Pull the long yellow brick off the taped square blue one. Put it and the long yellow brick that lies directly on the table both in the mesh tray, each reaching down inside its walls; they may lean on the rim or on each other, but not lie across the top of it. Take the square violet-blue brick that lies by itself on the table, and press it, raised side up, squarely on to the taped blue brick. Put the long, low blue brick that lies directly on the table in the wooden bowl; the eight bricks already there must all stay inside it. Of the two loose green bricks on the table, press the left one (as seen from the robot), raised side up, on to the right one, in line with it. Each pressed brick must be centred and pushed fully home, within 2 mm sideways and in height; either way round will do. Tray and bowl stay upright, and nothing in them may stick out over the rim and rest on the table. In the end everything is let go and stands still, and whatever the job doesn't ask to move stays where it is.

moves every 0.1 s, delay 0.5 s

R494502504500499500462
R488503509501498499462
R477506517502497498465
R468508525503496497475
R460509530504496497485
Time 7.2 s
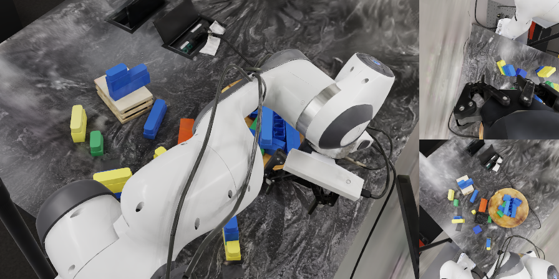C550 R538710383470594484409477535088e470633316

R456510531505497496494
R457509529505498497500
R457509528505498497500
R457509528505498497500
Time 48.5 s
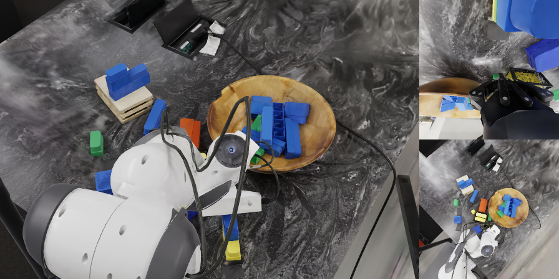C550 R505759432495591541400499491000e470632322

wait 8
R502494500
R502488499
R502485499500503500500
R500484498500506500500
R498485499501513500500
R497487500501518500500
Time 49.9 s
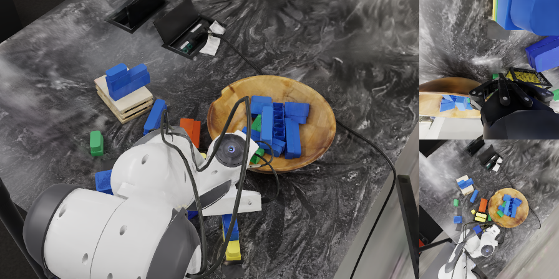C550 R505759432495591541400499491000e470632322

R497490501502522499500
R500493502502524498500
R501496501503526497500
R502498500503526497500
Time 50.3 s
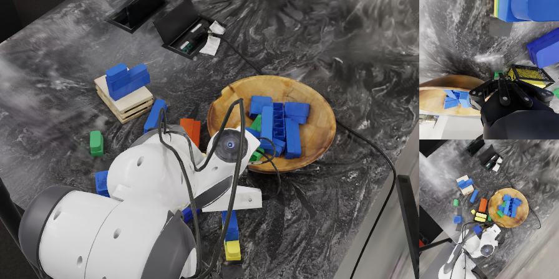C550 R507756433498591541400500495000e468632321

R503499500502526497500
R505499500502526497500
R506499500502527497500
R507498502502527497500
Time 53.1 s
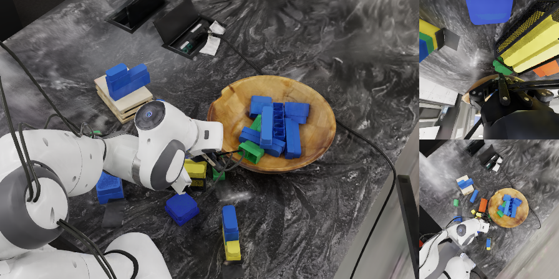C550 R507752443542586530441500581000e427644337

hold
R499504505
R498507509
R498509511
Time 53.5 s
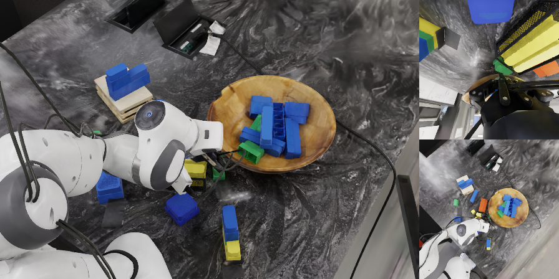C550 R507752443542586530441500580000e427644337

R498510512
R498508510
R498507508
R498506506
R498506505
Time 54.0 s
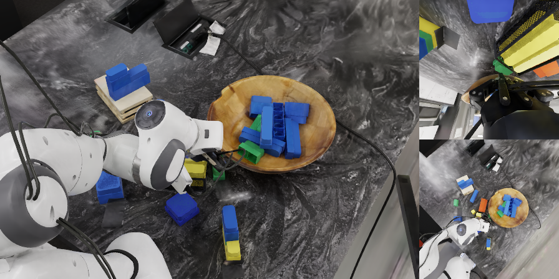C550 R507752443542586530440501580000e427644338

R498507504
R499507503
R499506502
R499506501
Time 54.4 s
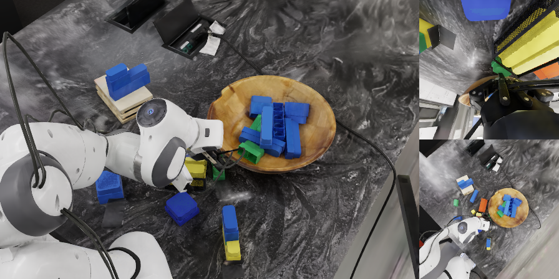C550 R507754445541586529440502580000e427644341

R498505498
R498505496
R498505492
R498505488
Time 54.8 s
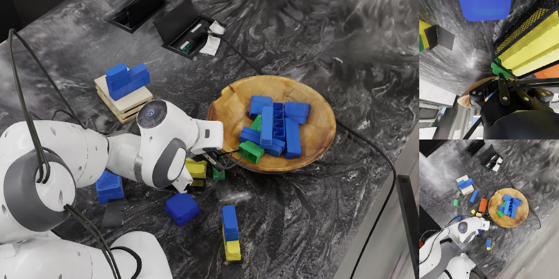C550 R507756445541586529440502580000e428643342

R498505484
R498505482e497501486
R498505483e496502487
R498505482
R499505481
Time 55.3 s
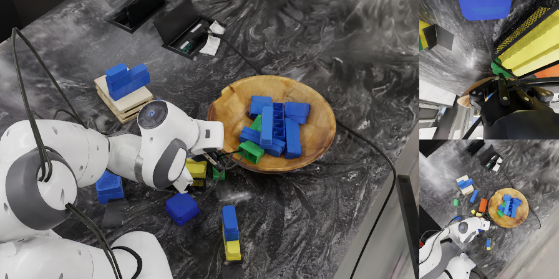C550 R507756445541586529440501580000e429643343

R499505482
R500505481
R500505481
R500505482
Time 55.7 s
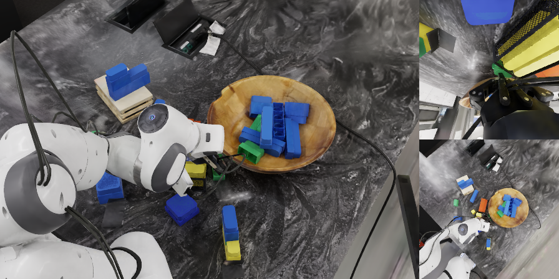C550 R507756444540586531440499580000e428643341

R500505484
R500505486
R500505487
R500505487
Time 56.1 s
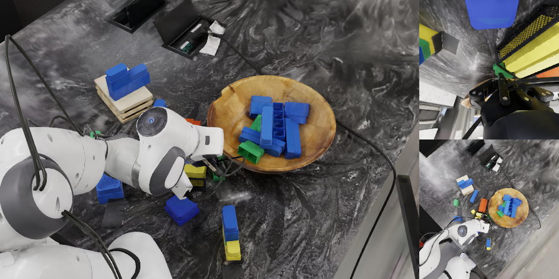C550 R506756442540586531440499580000e428643339

R500505488
R500505490
R500506492
R499506494
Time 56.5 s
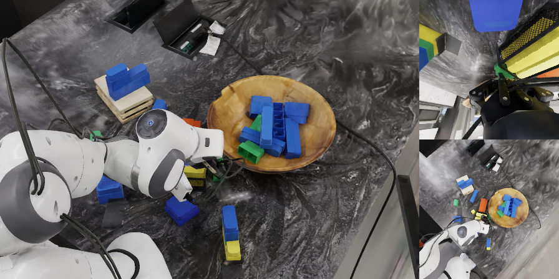C550 R506756441541586531440499580000e427644338

R499505495
R499505495
R499504495
R499503495
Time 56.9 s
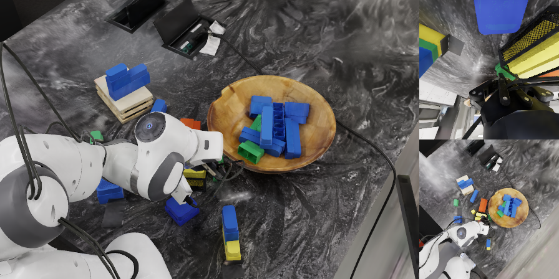C550 R507755439541586531440500580000e427644336

R499499495
R499494495
R497488499
R496482504
R491479514
R488479521
R489482521
R495487519
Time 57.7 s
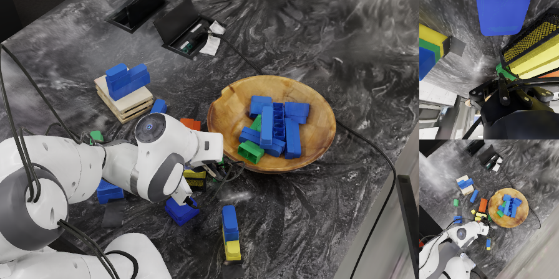C550 R506755438541586531440500580000e426644335

R501492515e493505511
R506495513e495503514
R508495513
R508495513
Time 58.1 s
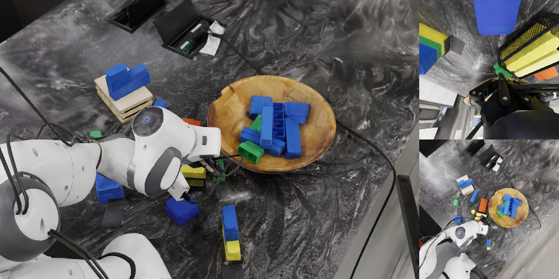C550 R504752440540586530440500580000e424646333

R508495514
R507496514
R506496515
R505497515
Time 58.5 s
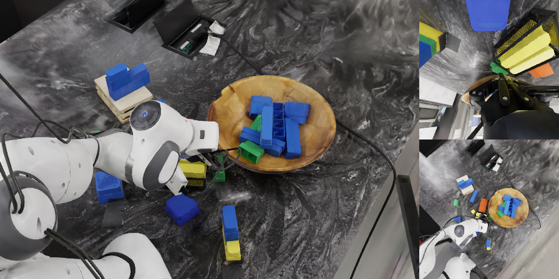C550 R504751442541586531440500580000e423646334

R504498515
R504498514
R504498514
R503498513
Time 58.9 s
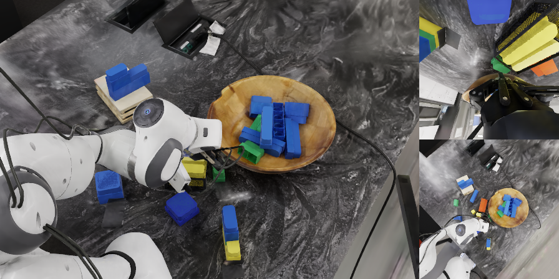C550 R506750443542586530441501580000e423647336

R502497513
R501497512
R501497512
R501497512
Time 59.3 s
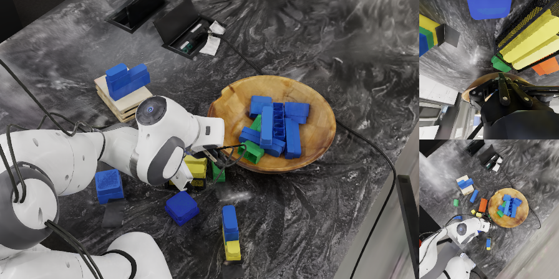C550 R508750444542586530441501581000e423646338

R501497510
R502497508
R502497506
R503496505
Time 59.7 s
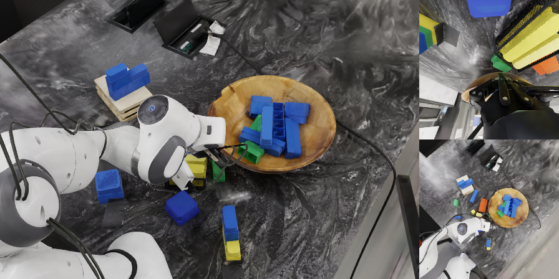C550 R508750444541586530441501581000e424646339

R503496504
R503496503
R503497502
R502498500
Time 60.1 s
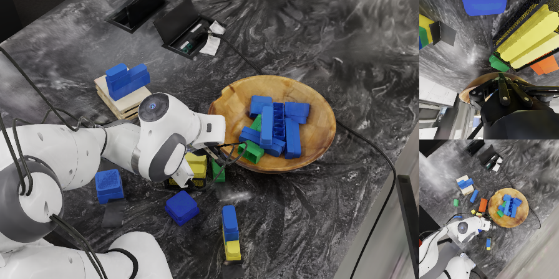C550 R507750446540587530441500580000e425645340

hold
hold
hold
R501499500
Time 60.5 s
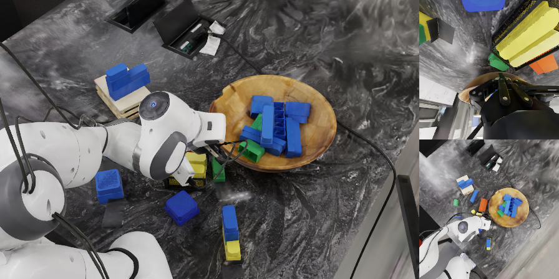C550 R508750447541586530440500580000e425645341

R503499501
R504499502
R505500503
R505500503
R504501504
R502501504
R501501504
R500501503
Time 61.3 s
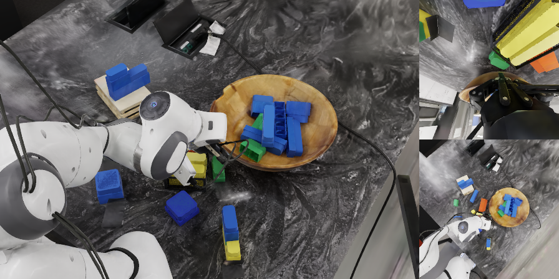C550 R509749447541586530440500580000e425645341

R499500503
R499500503
R499500502
R499500502
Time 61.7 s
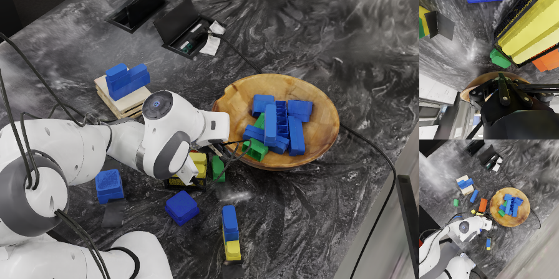C550 R511749448542586530441500580000e426645342

hold
hold
hold
hold
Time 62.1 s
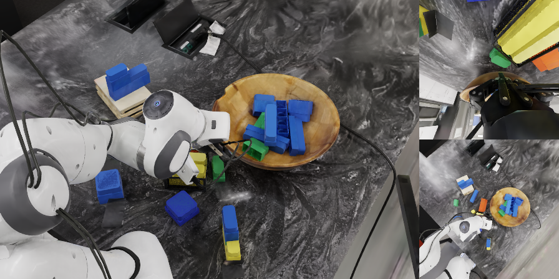C550 R511749448541586530441500580000e426644343

hold
R494498495
R489495490
R484493486499497501500
R480490481497493501500
R480490476494486501500
R480494470491481501500
R481498467489477501540
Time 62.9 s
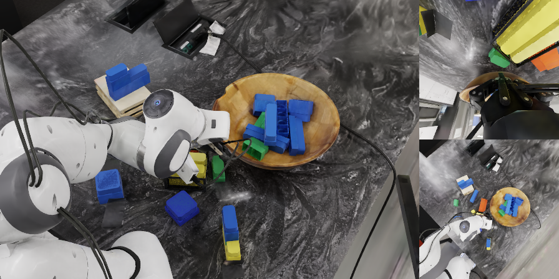C550 R510749449541586531440500580000e427644342

R481501465488475501540
R480504465487474501540
R480505464487473502540
R479507464487473502540
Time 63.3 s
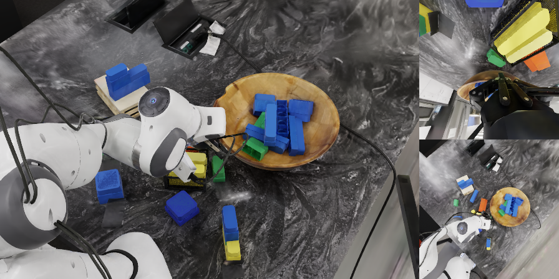C550 R506745448538586533434500575000e427644336

R479507464487472502540
R478508465487472502540
R478509465487472502535e504507467
R477509465487472502526e504507469
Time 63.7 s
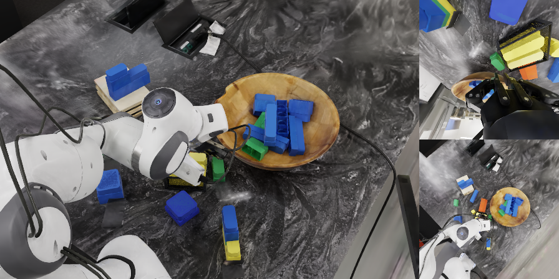C550 R503743443530589533418506557026e430643327

R477509465488472502517
R477510466488472502507
R477510466488472503500
R477511466488472503500
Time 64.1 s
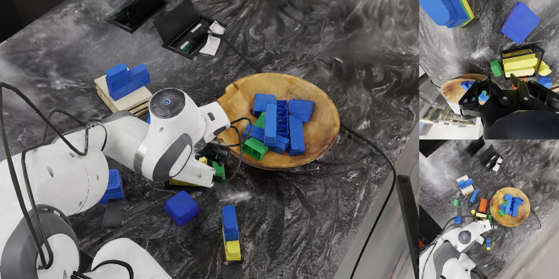C550 R499743437521593530406511533062e433642320

R476512466488472503500
R476513466488472503500
R476513466488472503500
R476514467488472503500
